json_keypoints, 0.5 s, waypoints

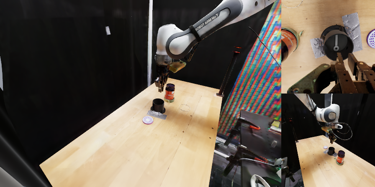R 657 113 160, 0 0 -100, 0 100 0, 16. Camera 365 680 498, 54 -67 -50, -78 -62 0
{"arm": {"points": [657.9, 112.8, 280.4, 657.3, 95.2, 160.4, 657.4, 131.1, 160.5]}}

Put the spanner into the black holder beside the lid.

{"done": true}
